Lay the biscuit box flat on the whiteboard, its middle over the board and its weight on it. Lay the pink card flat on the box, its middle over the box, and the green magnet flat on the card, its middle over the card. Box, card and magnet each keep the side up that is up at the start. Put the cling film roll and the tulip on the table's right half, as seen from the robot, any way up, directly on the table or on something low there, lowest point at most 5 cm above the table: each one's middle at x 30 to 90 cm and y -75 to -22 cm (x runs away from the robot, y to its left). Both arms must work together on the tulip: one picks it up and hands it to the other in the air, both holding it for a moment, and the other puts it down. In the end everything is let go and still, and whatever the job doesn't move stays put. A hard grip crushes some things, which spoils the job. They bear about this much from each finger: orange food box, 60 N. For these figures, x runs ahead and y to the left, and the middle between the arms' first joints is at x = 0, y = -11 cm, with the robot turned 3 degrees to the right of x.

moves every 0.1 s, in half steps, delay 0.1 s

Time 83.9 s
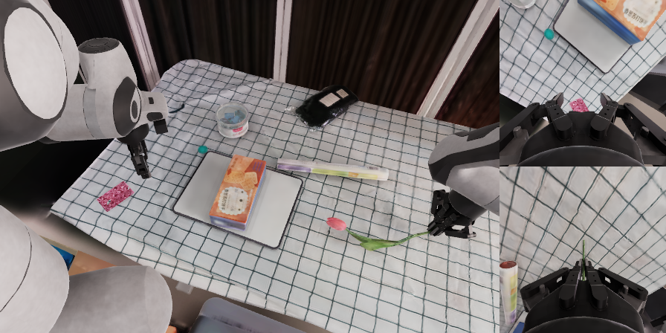C553 R612690343483598495525500403005e581548270 L432671378499600499534499406076e443533291

L416528486502458499500
L419536486502458499500
L424540490500462500500
L442536498499470498500
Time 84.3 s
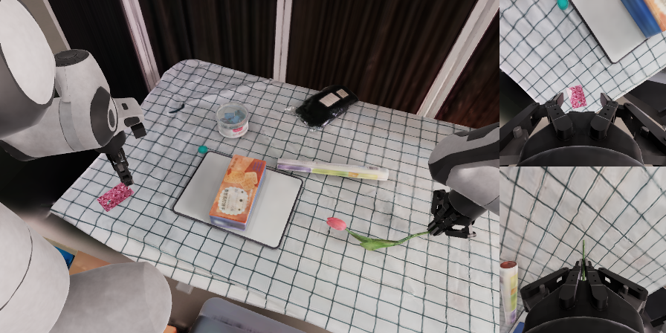C553 R612690343483598495525500403005e581548270 L419675374500600500553500415076e441533292

L454538502499476498500
L464536506500480500500
L470536509500482500500
L473534509500484500500
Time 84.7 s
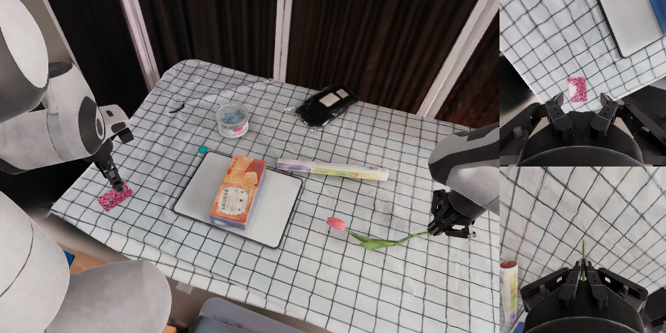C553 R612690343483598495525500403005e581548270 L413679372500600500563500422076e438534295

L477530509500486500500
L478526511500490500500
L484524512500492500500
L487524513
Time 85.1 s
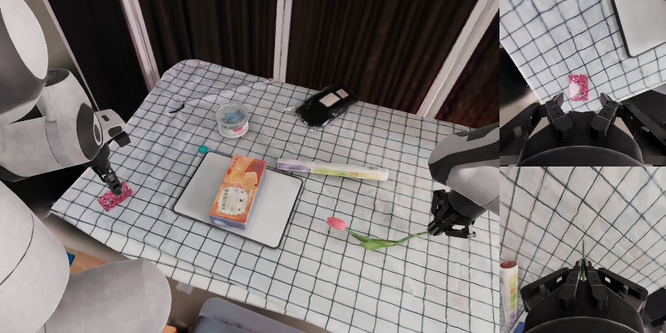C553 R612690343483598495525500403005e581548270 L411682372500600500568500427076e437535298

L489526513499494498500
L491526512
L492522514
L492516517
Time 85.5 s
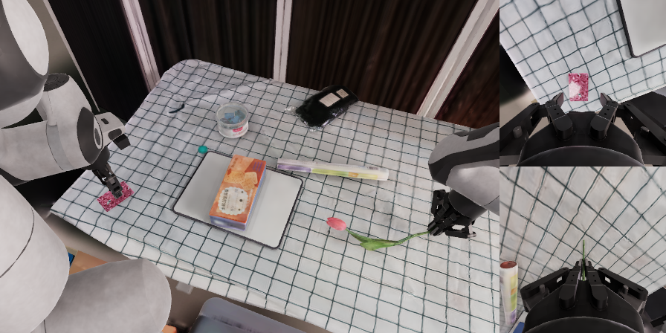C553 R612690343483598495524500403005e581548270 L411684371500600500569500428076e436536300

L492512517
L493508519
L493508519
L493508519
L493508516
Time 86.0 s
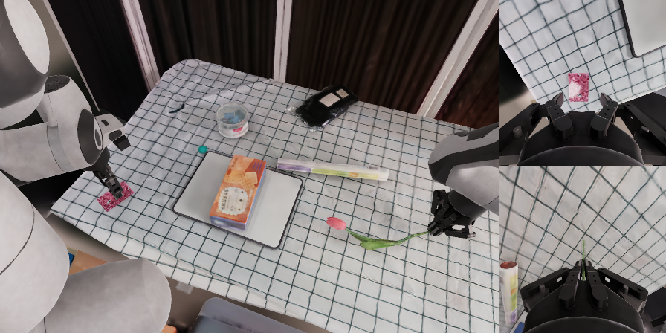C553 R612690343483598495524500403005e581548270 L410685372500600500570500428076e435536301

L496506512
L497504507
hold
hold
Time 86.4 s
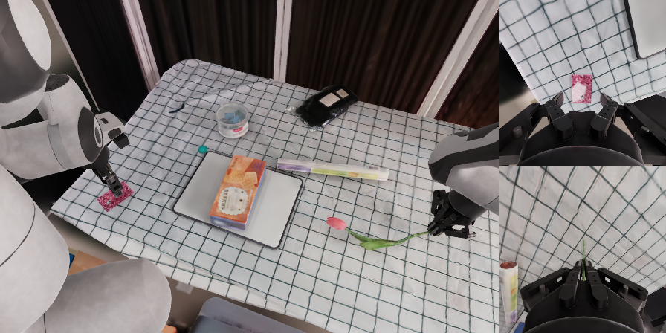C553 R612690343483598495524500403005e581548270 L410686374500600500570500429076e435537303

hold
L502498496
L502498496
L502496496
L502498496
L502498496
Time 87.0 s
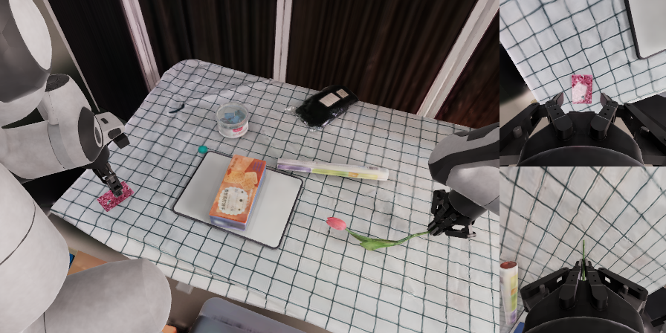C553 R612690343483598495524500403005e581548270 L410686374501600500570500429076e434537303

L502498496
L502498496
L502498496
L502498496
L502498496
L501496497
L502496499
L502496499
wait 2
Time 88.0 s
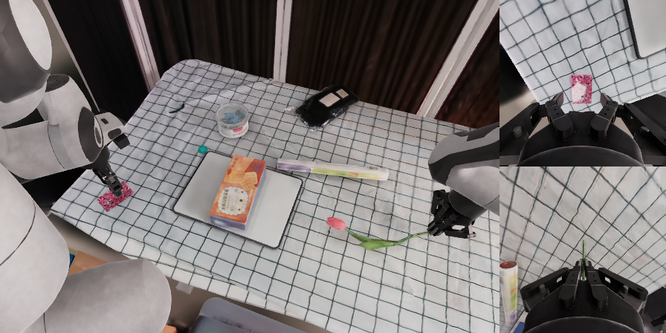C553 R612690343483598495524500403005e581548270 L410686373501600500570500428076e435537303

hold
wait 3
R502510503 L498522504
R504520507 L494544506498498501500
R504528507 L495560508
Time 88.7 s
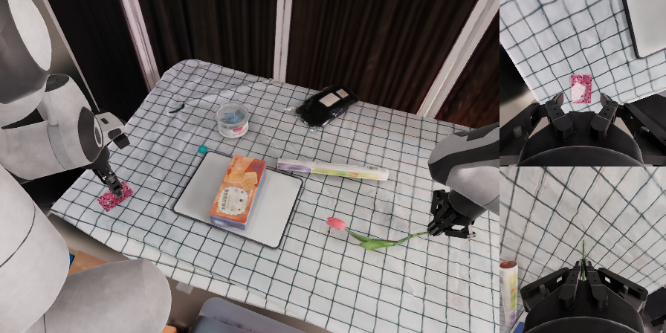C553 R612690343483598495524499403005e581548270 L410686373501600500570499428076e434537304

R502534508 L494572513
R505534511 L493570516
R507534515 L493564519501496502500
R508528516 L494554520
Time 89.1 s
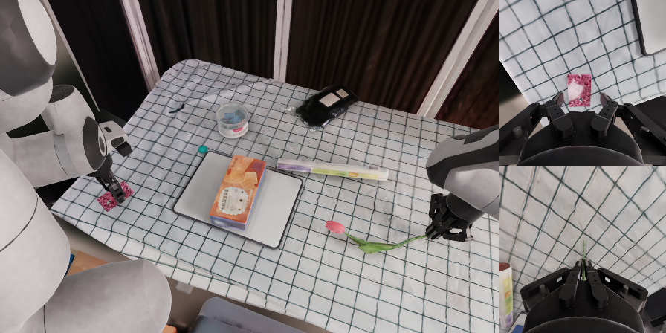C553 R612693342482598494524498403005e582549272 L410694372501600499570499428076e433540308

R507522519 L494546520
R507518519505500497514 L495536522
R507514519505500497508 L495530522
R506512517505500497525 L496522521503496501492
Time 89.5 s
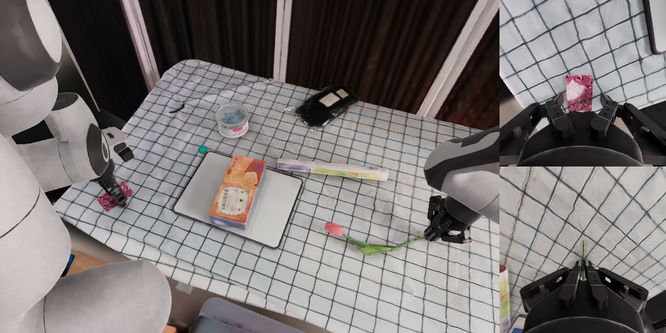C553 R612694342483598494524498403014e582550273 L410697372501600499570499429076e431542312

R506512517504500500517 L496518521503496501492
R507512515504500500524 L497514518503498501487
R506510513503500501516 L497514518503498501493
R504478510503500501507 L498512515503498501488
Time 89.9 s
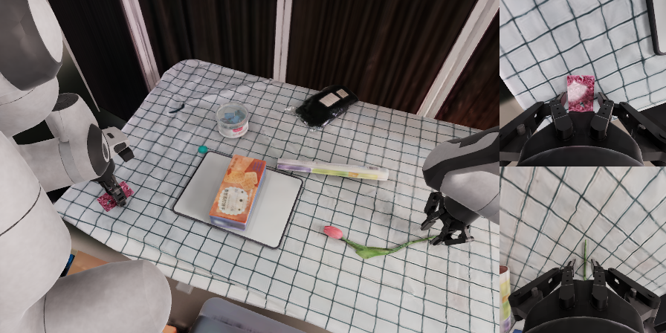C553 R612695343484598495524499403040e582551273 L409698373500600499570499429060e431542313

R502444508 L498510513503498501493
R502436503 L500510512501498502495
R485420509500504500528 L504512507500498500460
R469410514497506499528 L504512507500498500460
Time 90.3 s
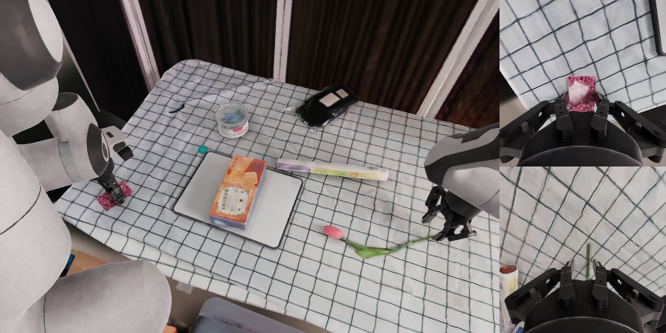C553 R613690346484599497524501403043e581549272 L409697374500600500570500429053e431542313

R465420512497508499525 L504512507500498500460
R451432523496508498517 L504512507500498500460
R442444528495510496508 L504512507500498500460
R438456536494512494500 L511484507500496500490
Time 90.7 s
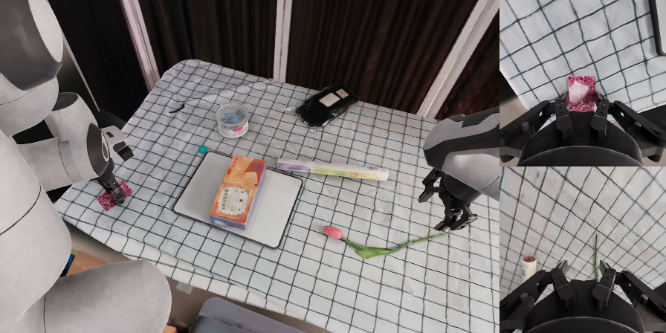C553 R607681352485599499519502402068e578546269 L409697374500600500570500429052e431542313

R433464541496514493500 L518454506500494500490
R451470528494510494500 L518450506
R456474524494510494500 L536434501500492500490
R462476526494510494500 L553426495500490500490
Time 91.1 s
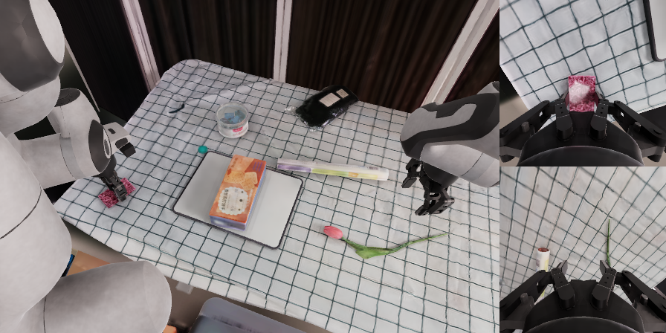C553 R598678359487599500514501401068e574546270 L411694376500600501572500430052e433541310

R465480524494510494500 L562430490498488501490
R455482534494512494500 L575434485497488499490
R446484542494512494500 L581438479498486501490
R440488551496514493500 L585442478498484501490
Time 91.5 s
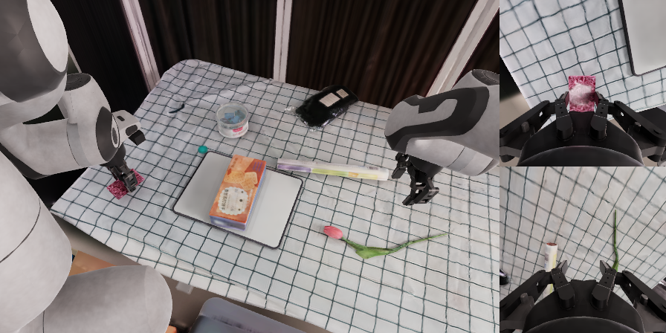C553 R591676365490599500508501400068e571547271 L421686377500600500576500434052e438537304

R437490557495514491500 L590446478498484501490
R438492559495516491500 L591450477498484501490
R438494559495516491500 L591452477498484501490
R440496560495516491500 L590456478499482503490
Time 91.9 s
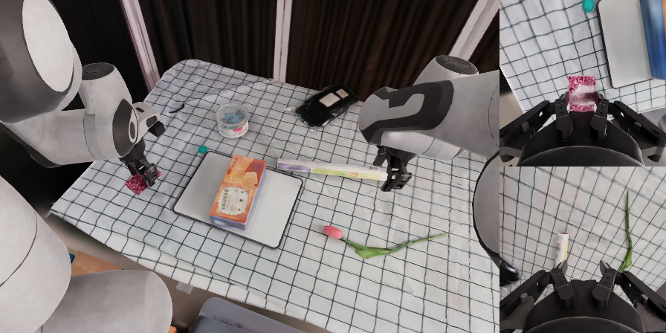C553 R580674375492600502501502400068e567549275 L435681376501600500580499440052e442535298

R443498560495516491500 L591458480499482503490
R444500562494516490500 L591462480499482503490
R445504564494516490500 L591464480499482503490
R447510563494516490500 L589466481498482501490
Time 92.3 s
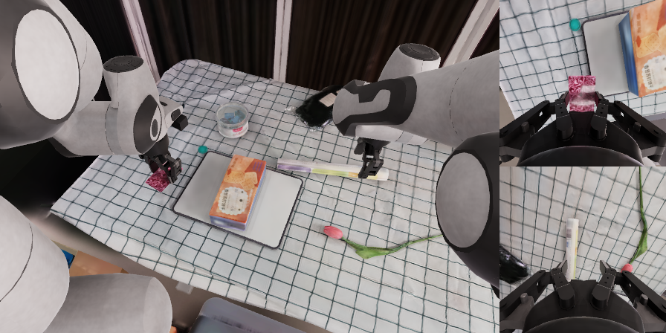C553 R568674384495600502493502400068e563553280 L450676376501600500585500447052e446533293

R448518565494516490500 L587468482498482501490
R470524547494512490500 L587470482498482501490
R488528531495508491500 L589470485499482503490
R507520515495506491500 L591472489499482503490
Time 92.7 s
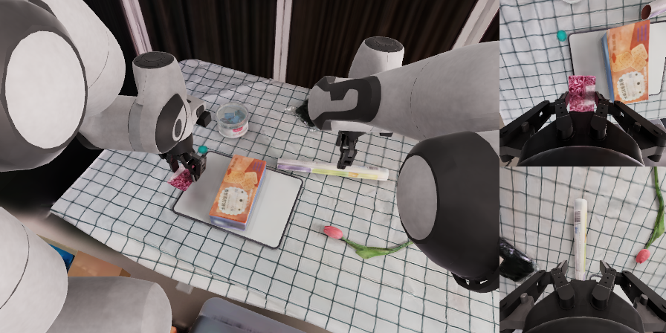C553 R559678392497600502487501401068e560558286 L464674374501600500589500454052e449533290

R516508504496504493500 L591472491498482501490
R519496500496502493500 L589476492498482501490
R516490500497502495500 L586478494498482501490
R513488499 L561484496498486501490
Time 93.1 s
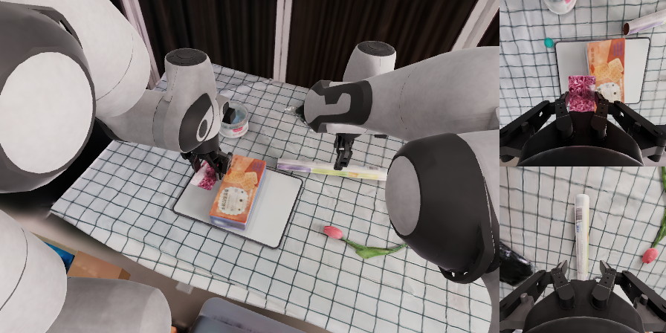C553 R560680393498600501486501401068e559561288 L478672373501600501592500461052e451533289

R512490497497500495500 L555490497498488501490
R510492496 L547494497497488502490
R506494494 L546498498497488502490
R501496495 L541500498497490502490
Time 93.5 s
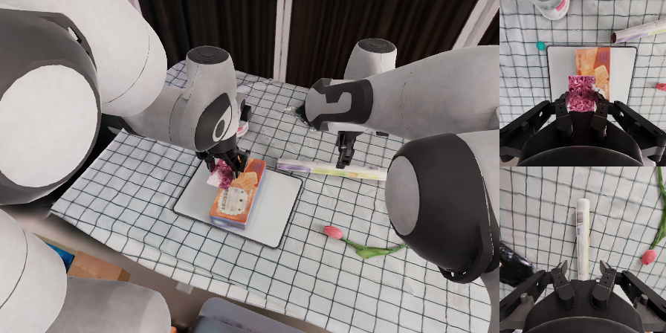C553 R562680393500600500486500401068e559561288 L487670373501600501594499465052e453533290

R500498496 L533506501497492502490
L524510502498492504490
L517512501498494504490
L514512503498496504490
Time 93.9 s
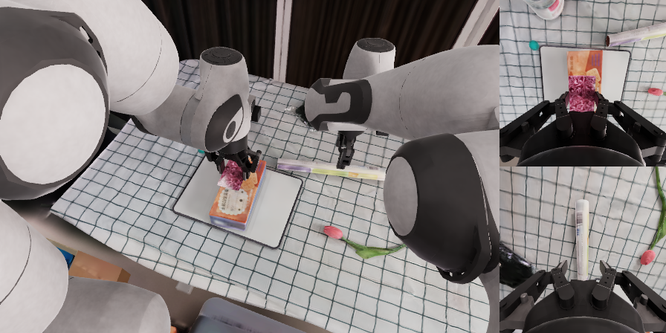C553 R561680393500600500486500401068e559561288 L492671372502600500595498469052e454533292

L512512504
L511512507500496504490
L511510507
L507506507
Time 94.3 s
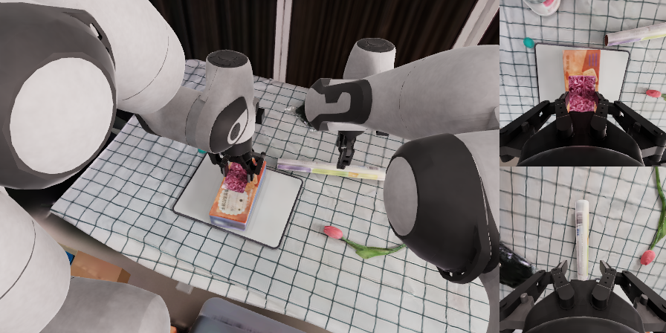C553 R562680393500600500486500401068e559561288 L494673372501600499596498471052e454534294

L504504510
L501502509
L498500508
L498500508
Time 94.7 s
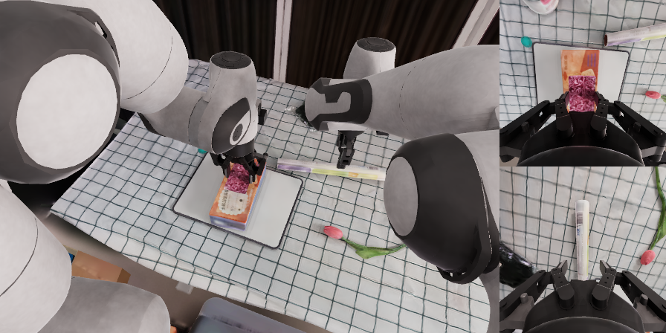C553 R562679393500600500486500401068e559561288 L495674372501600498596498471052e454534295

L498500508
L498500508
L499500505
L498500504
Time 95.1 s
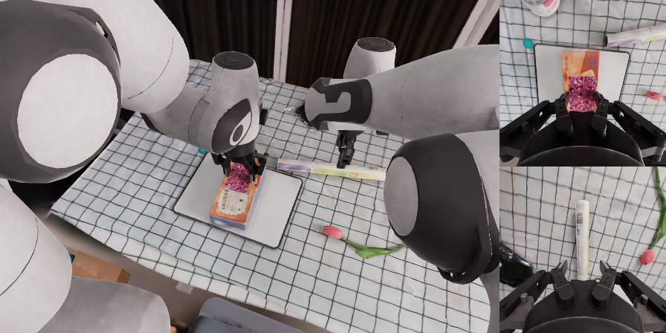C553 R562679393500600500486500401068e559561288 L495674372500600500596500471052e454534295

L495500503
L495500503
L497500502
hold
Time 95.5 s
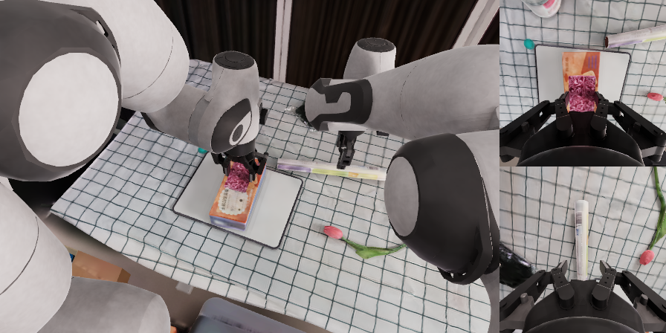C553 R562679392500600500486500401068e559561288 L494674373500600500596500471052e454534295

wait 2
L497516502
L493530504
L492540502
L494546501
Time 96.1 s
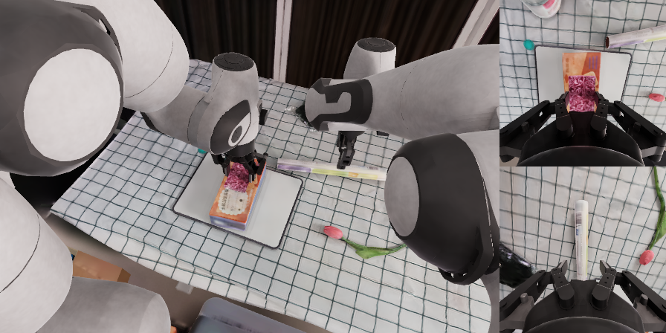C553 R562679392500600500486500401068e559561288 L494676373500600500596500470052e455535297

L495542499
L496534500
L494526501
L492520502
